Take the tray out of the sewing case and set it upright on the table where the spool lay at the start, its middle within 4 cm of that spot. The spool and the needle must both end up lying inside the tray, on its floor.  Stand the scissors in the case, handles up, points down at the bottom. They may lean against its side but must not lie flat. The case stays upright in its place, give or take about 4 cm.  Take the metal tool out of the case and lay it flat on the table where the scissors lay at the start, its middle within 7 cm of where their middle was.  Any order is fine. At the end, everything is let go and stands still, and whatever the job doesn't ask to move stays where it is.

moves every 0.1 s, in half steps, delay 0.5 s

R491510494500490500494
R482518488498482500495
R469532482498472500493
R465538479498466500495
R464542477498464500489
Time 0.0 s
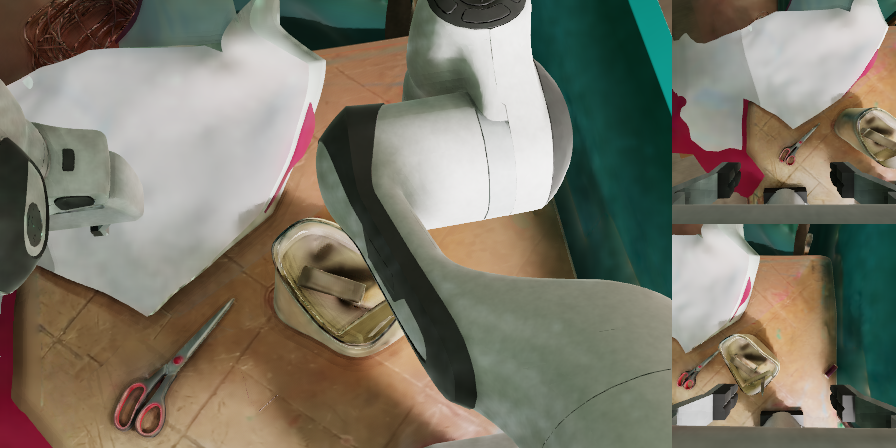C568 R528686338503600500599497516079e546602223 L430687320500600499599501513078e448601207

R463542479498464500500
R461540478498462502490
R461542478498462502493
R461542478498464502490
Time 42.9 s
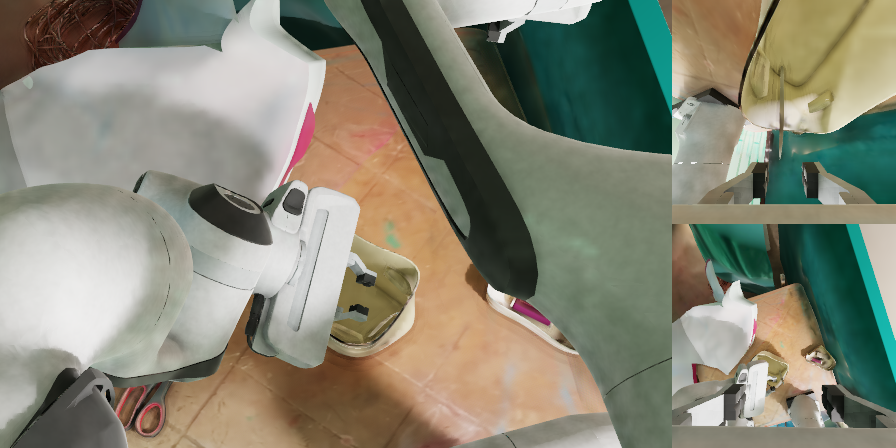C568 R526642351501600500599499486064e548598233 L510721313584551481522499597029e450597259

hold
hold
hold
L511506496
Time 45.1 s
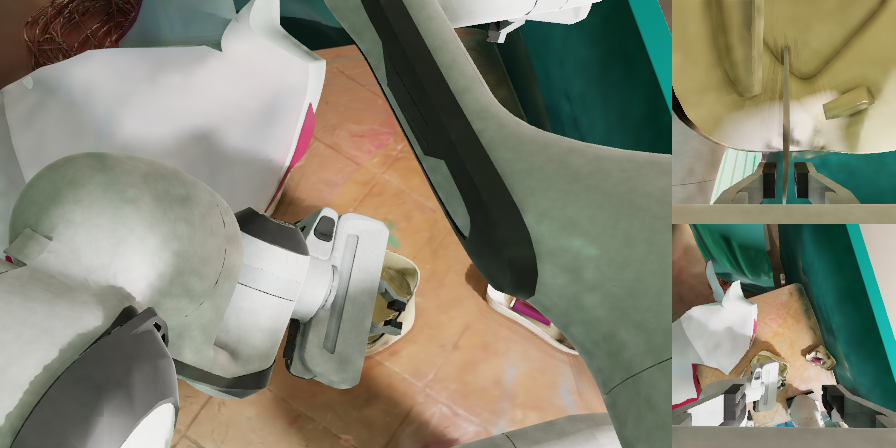C568 R526642351501600500599499486064e548598233 L521730310586547482521500598002e455601269

L504454501
L507416497
L505400493
L505392493
L505396493
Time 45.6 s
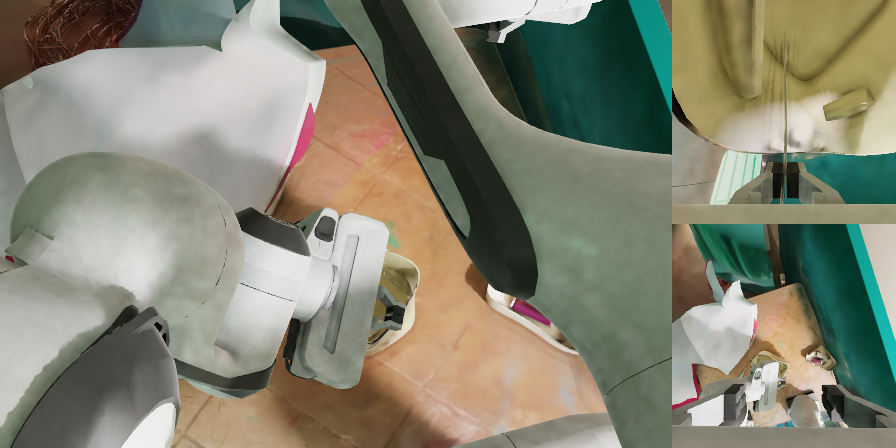C568 R526642351501600500599499486064e548598233 L521729310586548482520500598002e454600266

L505420495
L503442494
L501478496
L498494498
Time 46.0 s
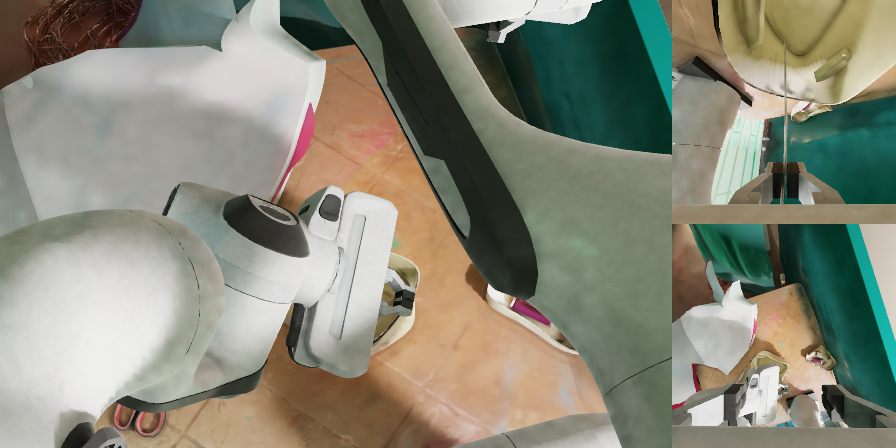C568 R526642351501600500599499486064e548598233 L523710310586547483520499598002e451596250

hold
hold
hold
hold
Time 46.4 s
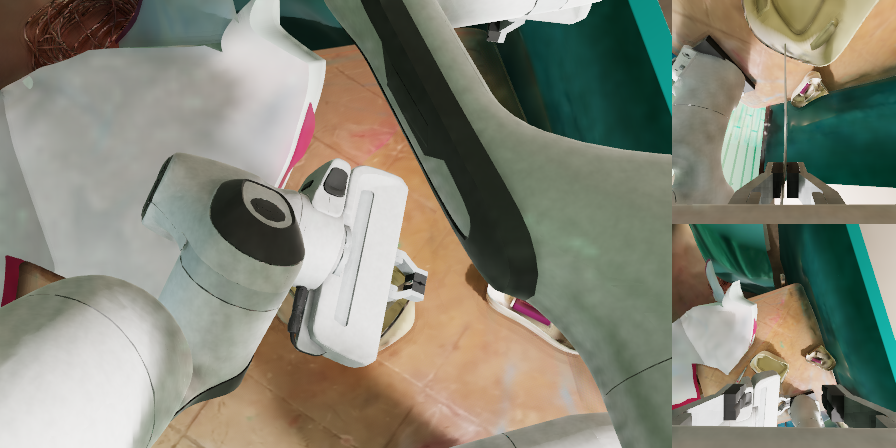C568 R526642351501600500599499486064e548598233 L524697310586548482520499598002e447594236

L486492508
L474486517500500502498
L454476526501500504498
L448472529501500506498
L443470530501500506498
L443470530501500506498
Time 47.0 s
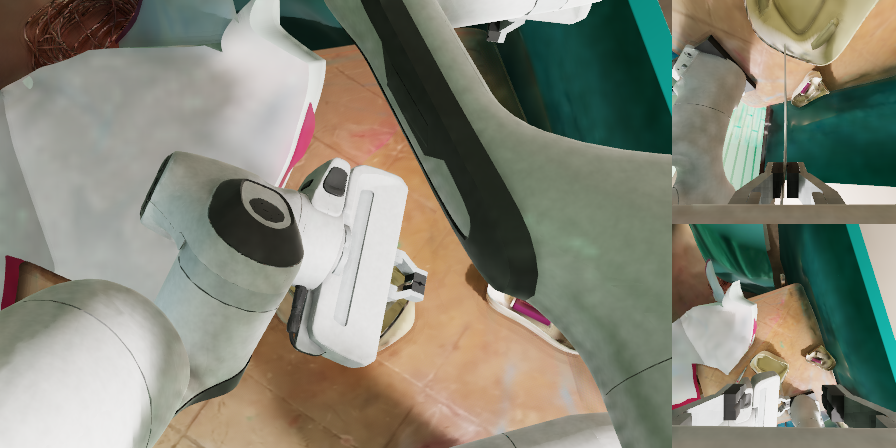C568 R526642351501600500599499486064e548598233 L523697310586548482521500598002e447595234

L443470530500500508498
L443470530500500508498
R491512494500492498500 L445470530500500508498
R482524488500486498500 L445472530501500506498
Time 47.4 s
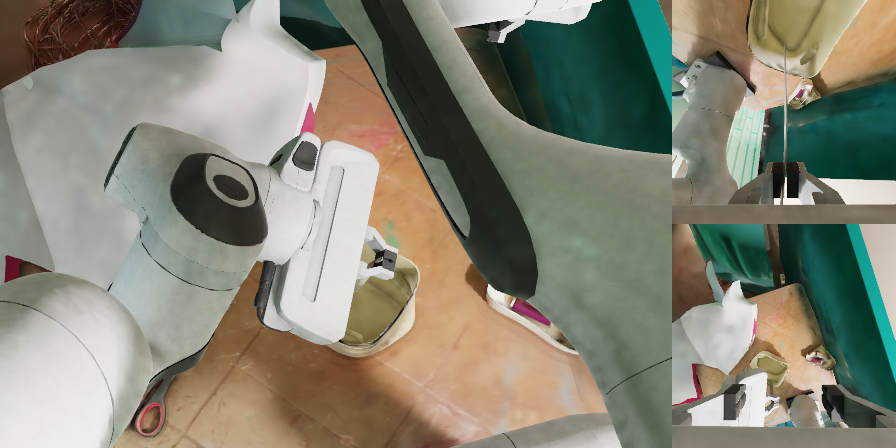C568 R526642351501600500599499486064e548598233 L513692316584551483520499598002e445595232

R469542482501476496500 L445470530501500506498
R463548479499470494500 L443470530500502508498
R461552478499468494500 L445470530500502508498
R461550478501468494500 L445470530500500508498
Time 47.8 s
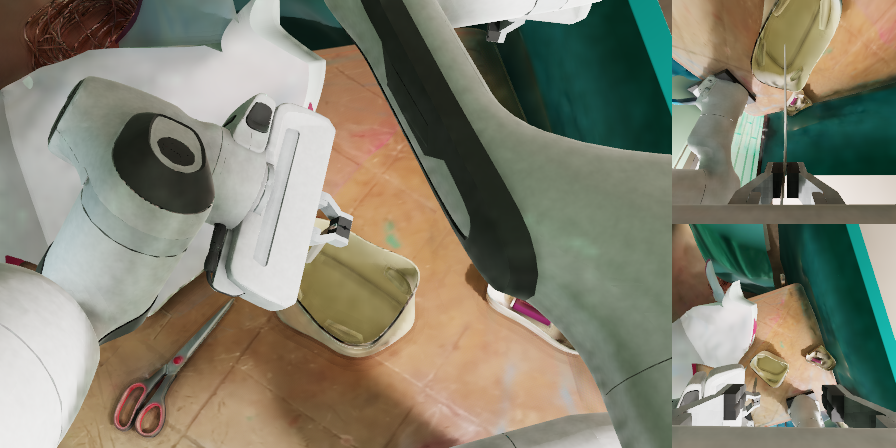C568 R526643351501600500599499488064e549598233 L501686323581556484520499598002e444595230

R464550477501468496495 L445472530500500508498
R462550476501466496495 L445472530500500508498
R461548478499466496495 L445470530499500506498
R463548479499466494500 L445472532499500506498
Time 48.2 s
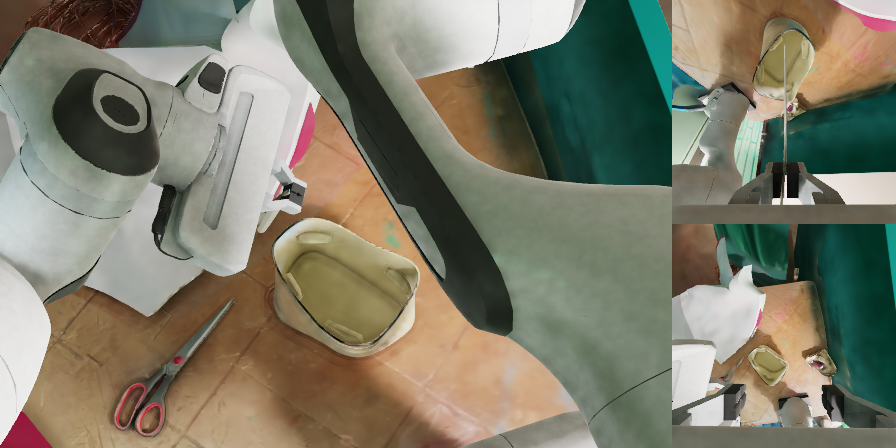C568 R518652346504600499599496509064e550599231 L490680329578560484521499598002e443595231

R462550476499466494500 L445472532500502508498
R461550478501464496500 L447472533500502508498
R478530488500480498500 L470482517
R483524491500484498500 L473484515499500504498
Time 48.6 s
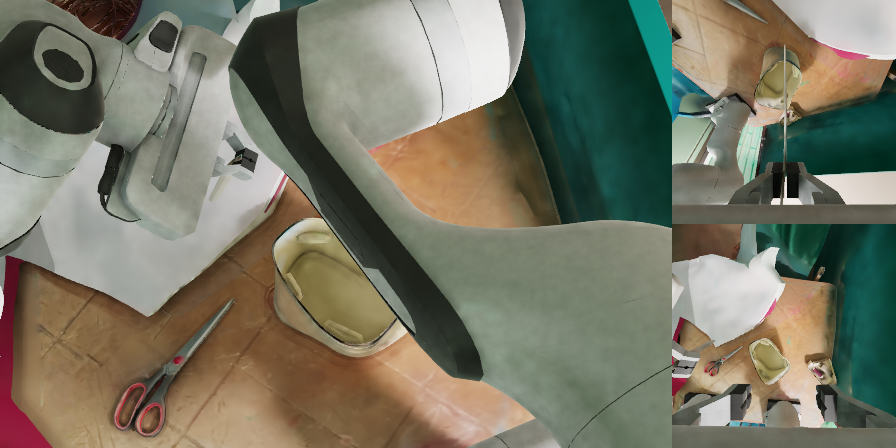C568 R510663342507600501594493534057e552600230 L478674336575564485520499598002e443595233

R482524490498478498500 L473486515
R474532487501478496500 L465480522501500504498
R485520495500488498500 L479488512
R489514496500492498496 L488492508501500504498
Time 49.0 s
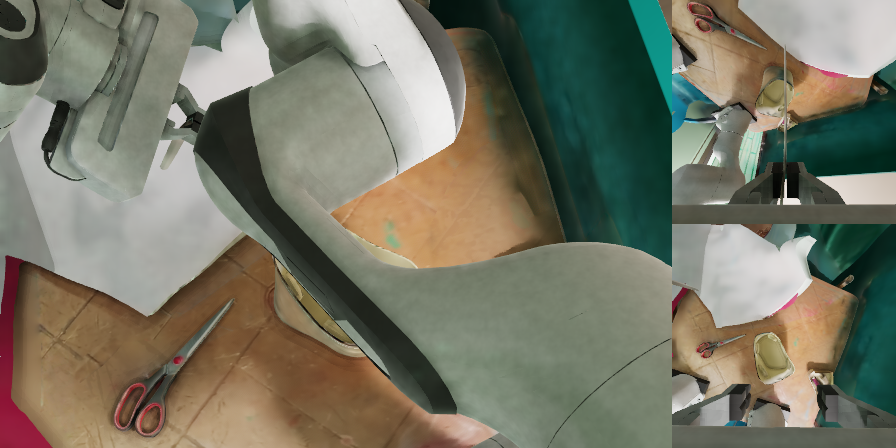C568 R502672337510600502584491554057e554600231 L467669342572568485521500598002e442594237

R489514496498490498500 L486492508
R485518493498488498500 L482490509
R488514498500490498500 L486492508
R492510498500492500500 L490494508500500502498
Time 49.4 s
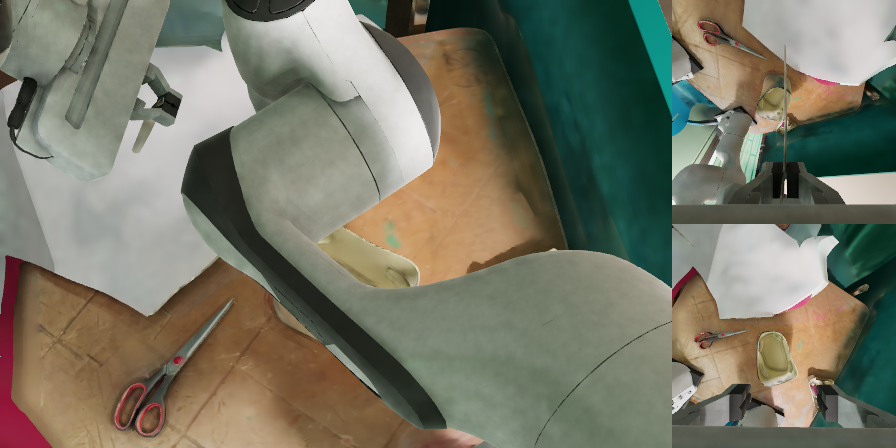C568 R498677334511599504576489565057e554599232 L462666345570570485521500598002e441594239

R493512497500494500500 L490494508
R491512496500494498500 L489492506
R491512496500492498500 L489494506500500502498
R494506499 L495496503
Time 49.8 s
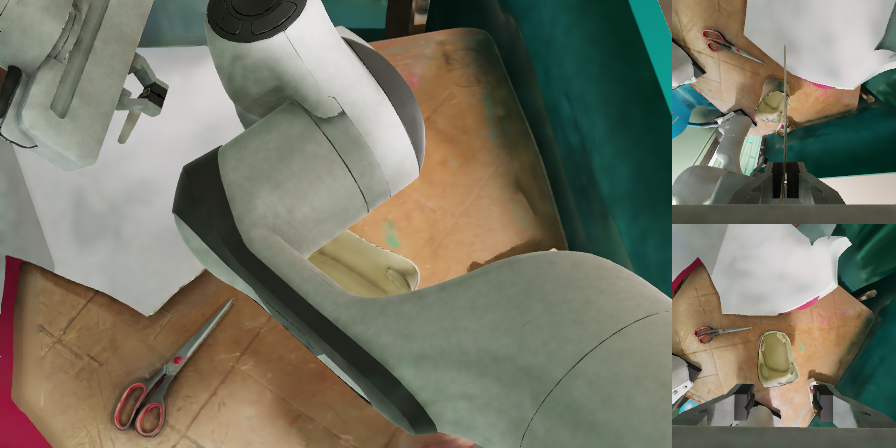C568 R496680333512599504570489570050e554599233 L459665346569571486520500598002e441594240

hold
hold
hold
hold
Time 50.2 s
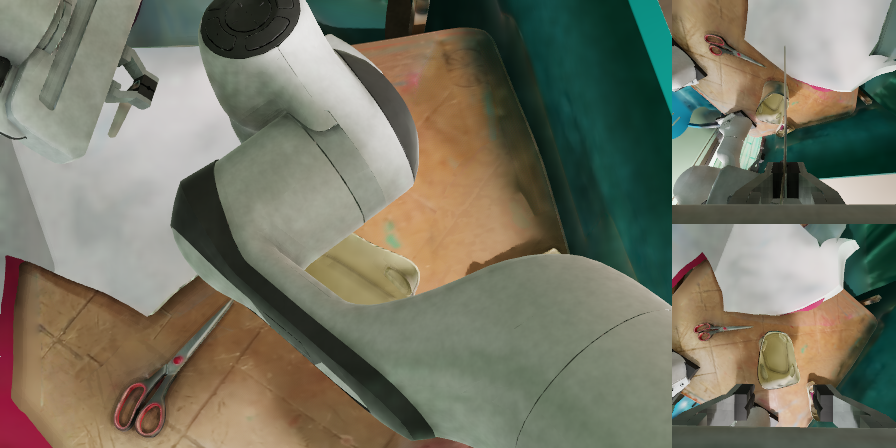C568 R495682332512599505567488574050e554599233 L457664347568572486520500598002e441594241

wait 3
R483520491498486498500 L489494506
R467542479499470496500 L477488514502500502498
R454558473499464496500 L480490510
R458554474499466496500 L493498503
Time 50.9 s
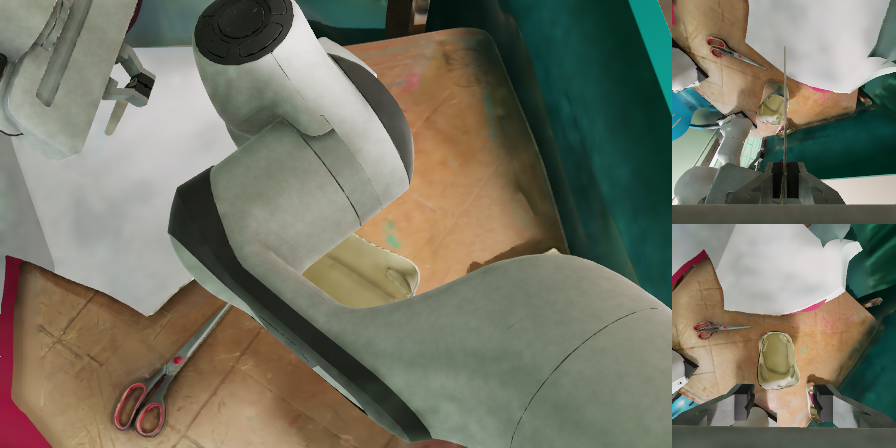C568 R494682332512599505566488574050e554599234 L457664348568572486521500598002e441594241

R461548478499466496496
R460550476499466496500
R460552474499466496500
R462550474499466496500
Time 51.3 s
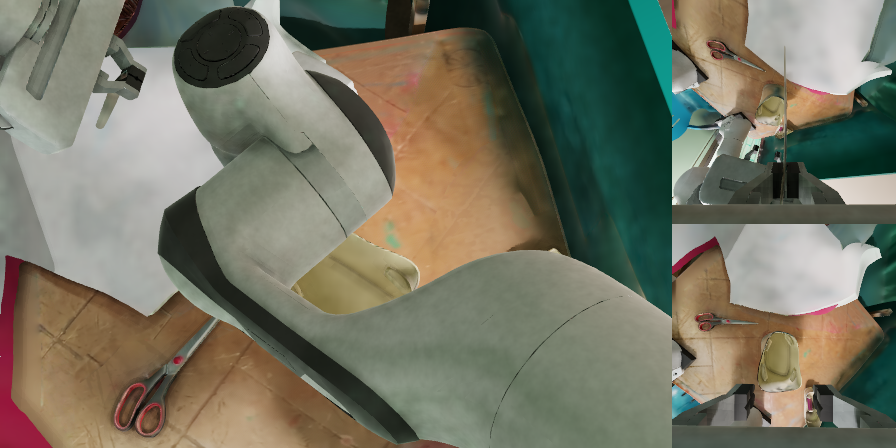C568 R489689329514599506551488585050e552598237 L454662349567573487520500598002e440594242

R462550474499466496500
R462552474499466496500
R462550474499466494500
R460550474499468494500
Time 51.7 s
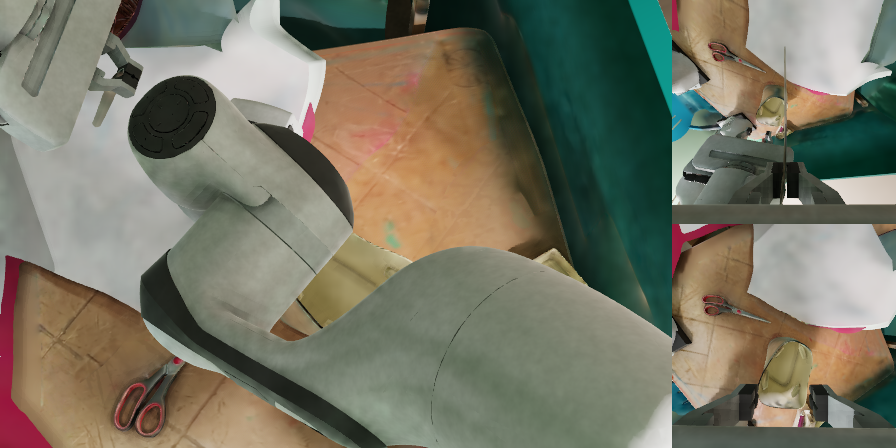C568 R481699324516598508527488595043e549596243 L454662349567573486520500598002e440594242

R460550474499468496500
R460550476497466495500
R462548474497466495500
R460548474497468495500
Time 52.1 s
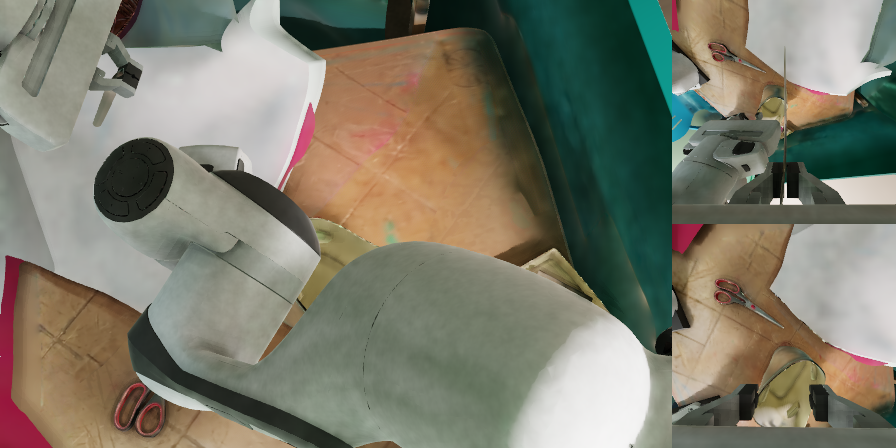C568 R473710318517598511501488599043e542595250 L454662349567573486520500598002e440594242

R461548472499468496500
R461550472499466496500
R458548474497466495500
R460548474497468495500
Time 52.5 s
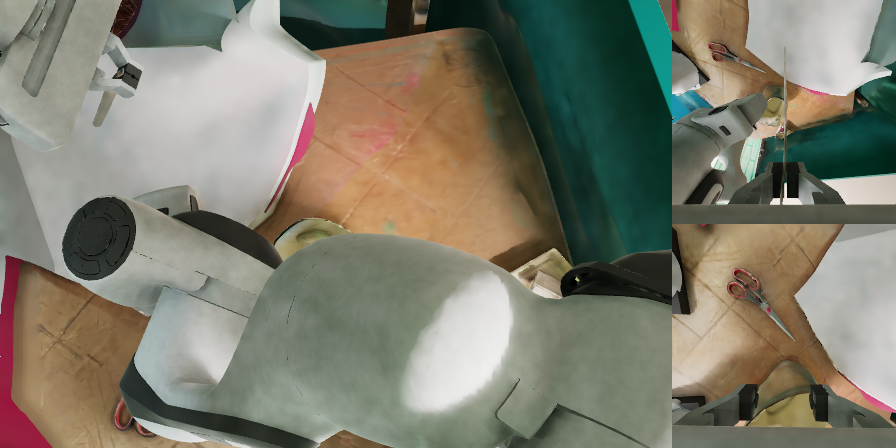C568 R465720312518597514475491596043e533595258 L454662349567573486521500598002e440594242

R460548476499468496500
R464544477499470496500
R476530485498482498500
R480522490500486498500
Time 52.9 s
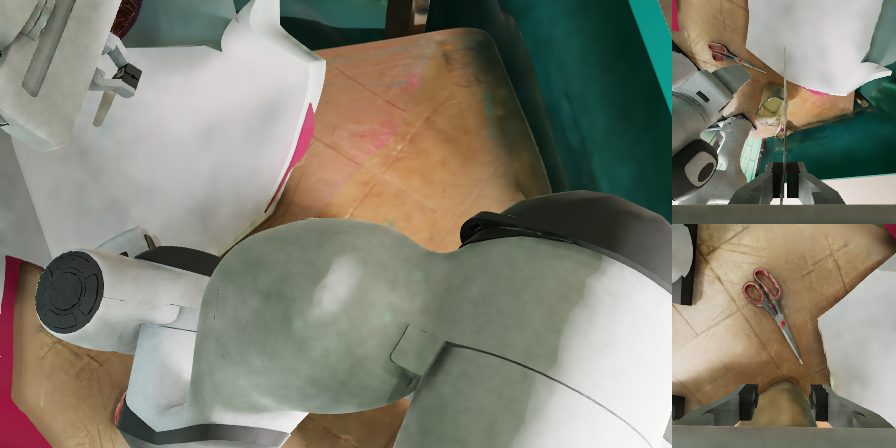C568 R457731306517597516451494587043e523597266 L454662349567573486521500598002e440594242

R482520488500484498500
R481522484500484498500
R482518490498488500500
R487512493500492500500
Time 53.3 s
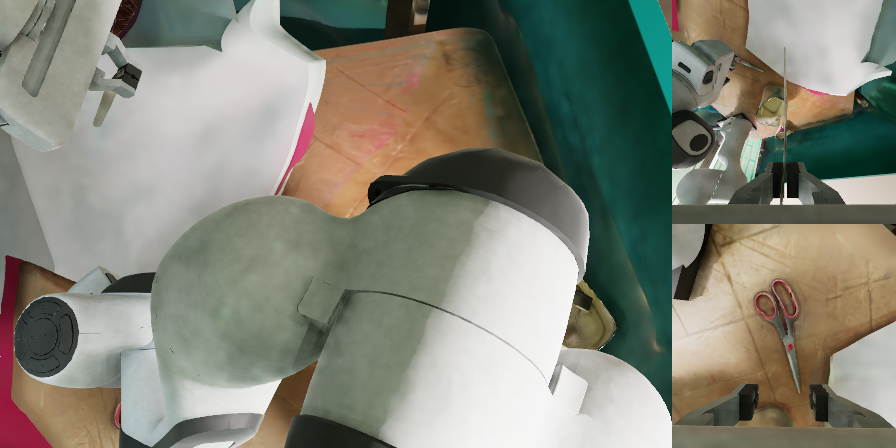C568 R450739302517597518435498576043e514600273 L454662349567573486521500598002e440594242

R491510494500492500500
R491510492500492500500
R491510492500494500500
R489512494500494500500
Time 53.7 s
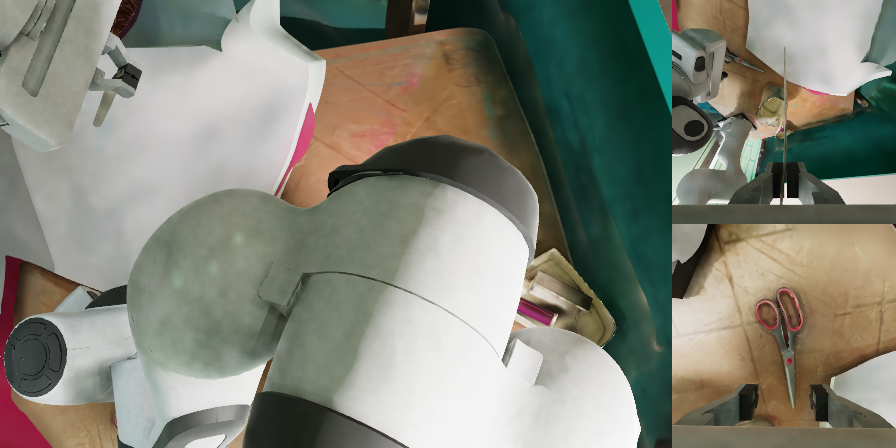C568 R447743300516597520427499568043e509603276 L454662349567573486521500598002e440594242

R491508494500494500500
R494504497
hold
hold
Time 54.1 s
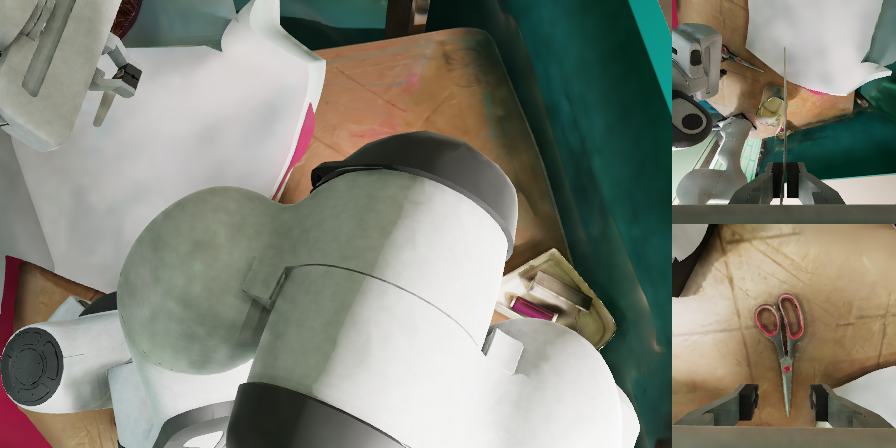C568 R445745298516597520423499564043e507604277 L454662349567573486521500598002e440594242

hold
R502512502
R503526505
R505546505
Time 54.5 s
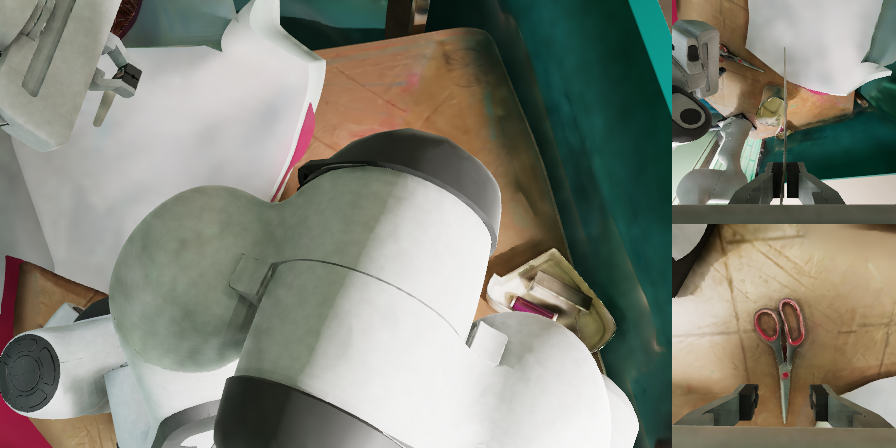C568 R444747298515597520421499562043e505606278 L454662349567573486521500598002e440594242

R503556507500502500500
R501554506
R501548506
R499532504
R500524502
R498510502
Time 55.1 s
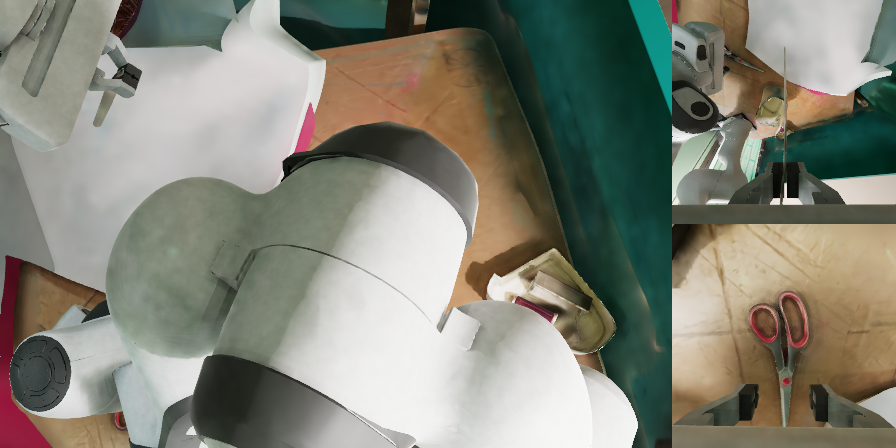C568 R446755299516597520422500562043e501609282 L454662349567573486521500598002e440594242

hold
R500498498500500500460
R500498500500500500460
R500498500500500500468
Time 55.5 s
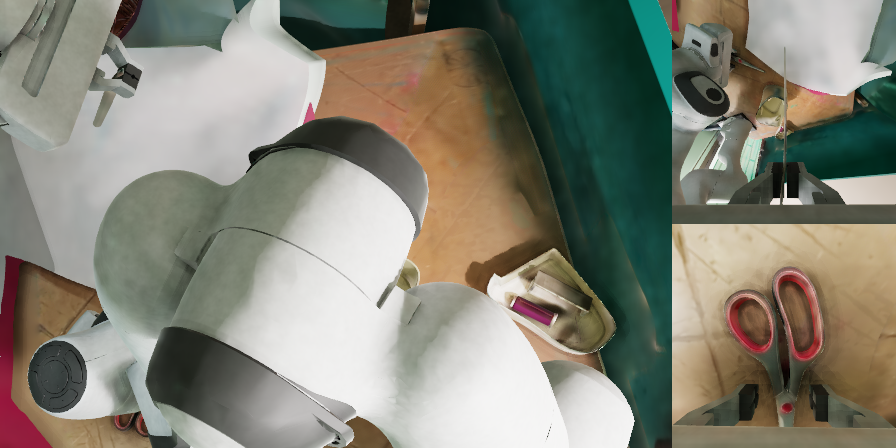C568 R446762300516597520422500562043e495614285 L454662349567573486521500598002e440594242

R500498500500500500469
R500498500500500500469
R500482498
R502464498
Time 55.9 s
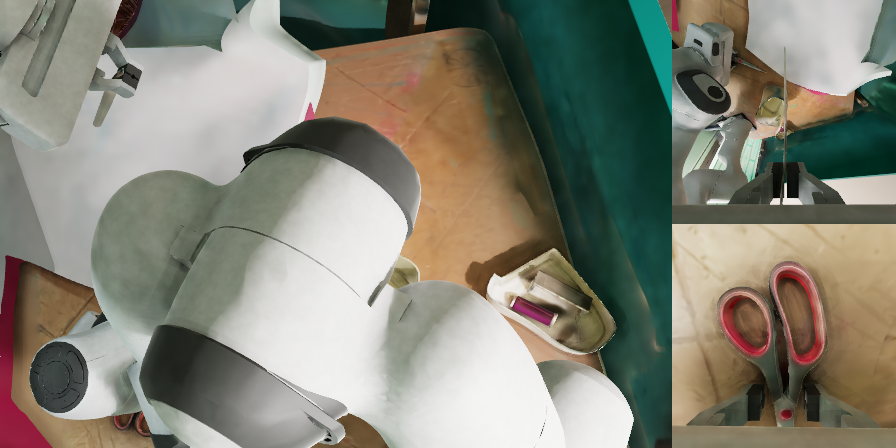C568 R446763300516597520422500562031e495614285 L454662349567573486521500598002e440594242

R502452500
R502454500
R502478498
R502494498
R502504498
hold
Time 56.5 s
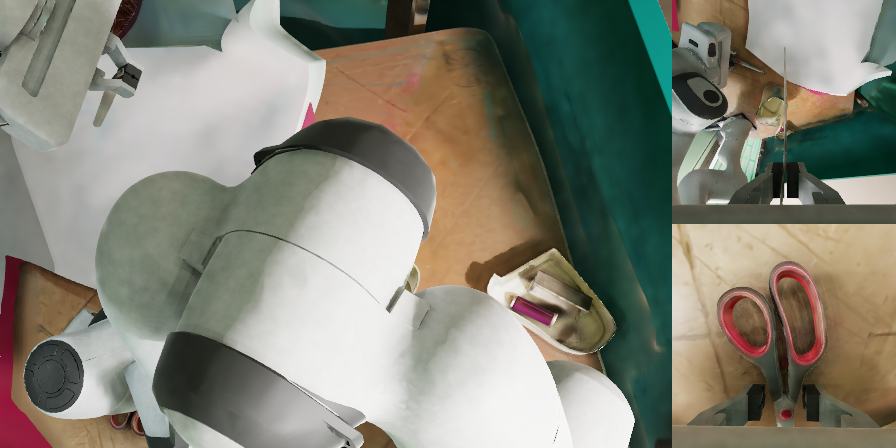C568 R446757300515597521422499562031e498612284 L454662349567573486521500598002e440594242

hold
hold
hold
R506480509496500499490
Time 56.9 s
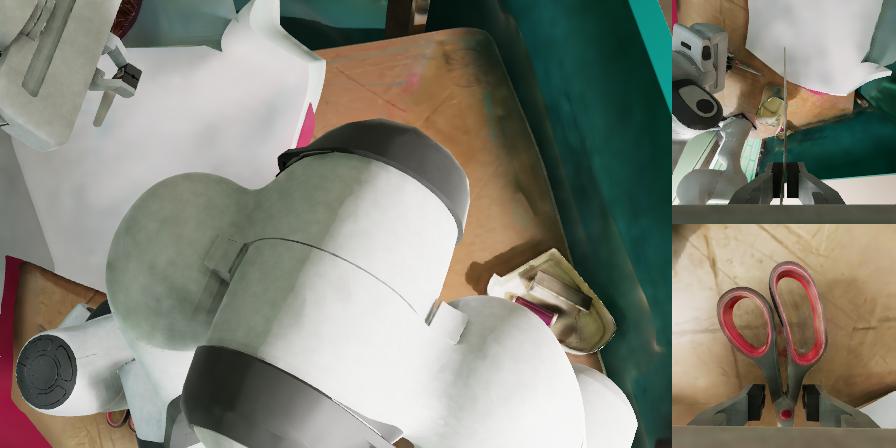C568 R446754300516597520422500562031e502608282 L454662349567573486521500598002e440594242

R515458519494500497490
R531426530493498497490
R540414526491498496490
R546412515488498498490
R548414507488498498490
R549420497485498501490
R554426494485498505490
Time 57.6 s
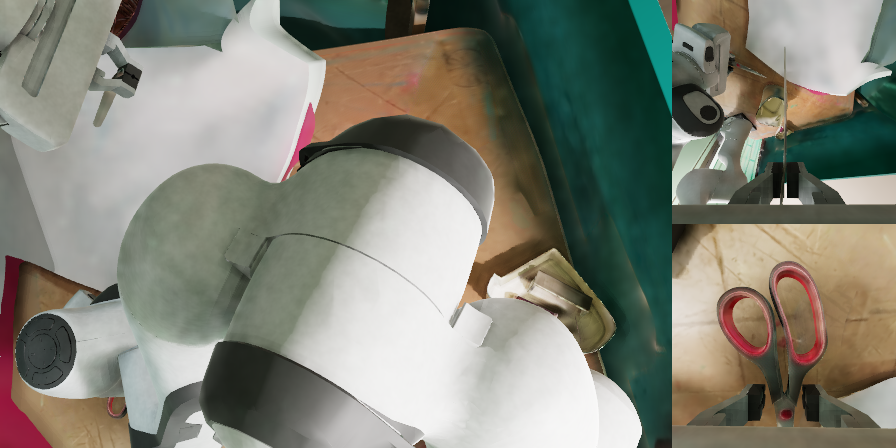C568 R448746304517597517421503562031e508605278 L454662349567573486521500598002e440594242

R556438493481496513490
R561448491479496514490
R561460491476498518490
R559468491476498520490
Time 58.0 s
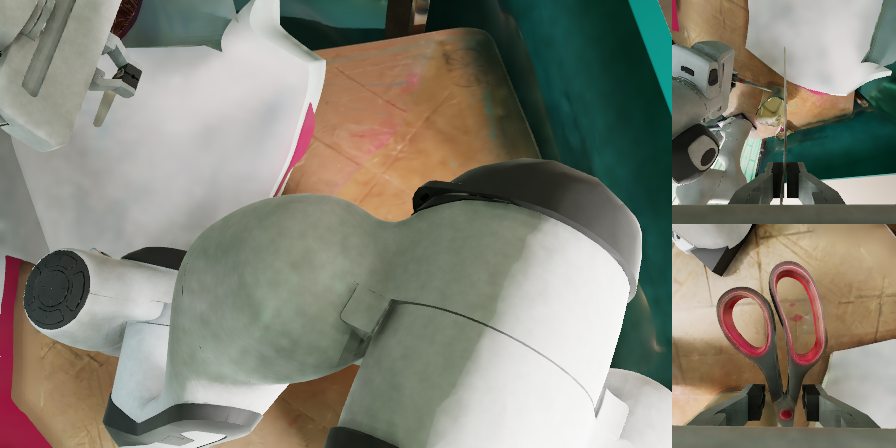C568 R457729306517598509421508560031e524597265 L454662349567573486521500598002e440594242

R562478494475496524490
R565484492473496523490
R566494494473496521490
R564500494473496521490
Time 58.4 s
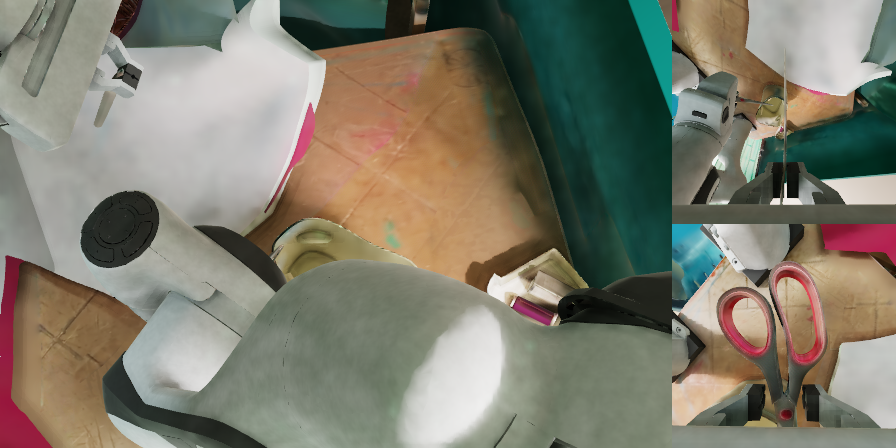C568 R469717305508600495419509557031e539595251 L454662349567573486521500598002e440594242

R564508498475496524490
R563512500475496524490
R550528504477498522490
R537542509480498521490
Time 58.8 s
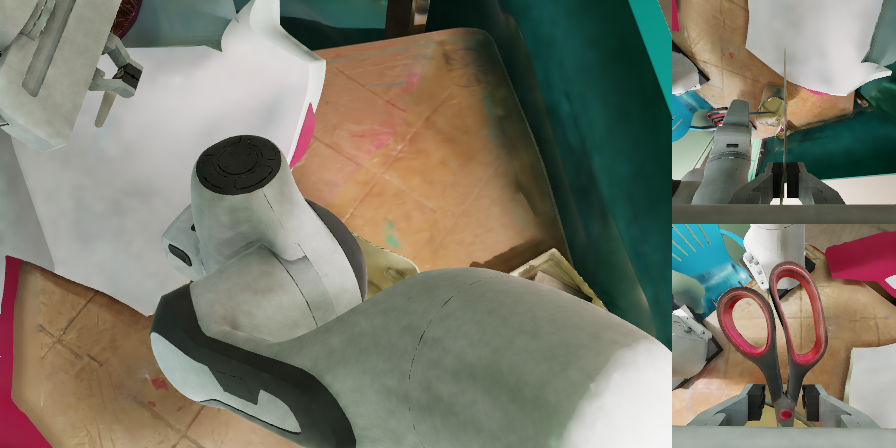C568 R482714305492597477416506554032e551596245 L454662349567573486521500598002e440594242

R521558516488498512490
R511556518
R500536510
R501528506
